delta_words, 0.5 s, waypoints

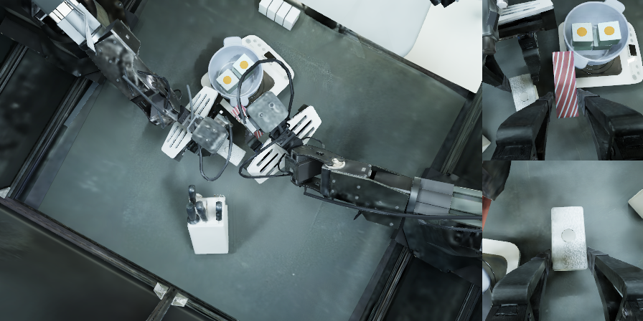R -48 699 98, 53 79 -32, -57 5 -82, 36. L 29 624 119, -46 74 49, 71 -2 70, 23. Camera 778, 0 100 9, 100 0 0

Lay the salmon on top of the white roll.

R right 40 down 11 near 14 tipaway 1 cw 7 tipright 2 close 36 L right 20 up 10 away 122 cw 18 tipright 4 close 23
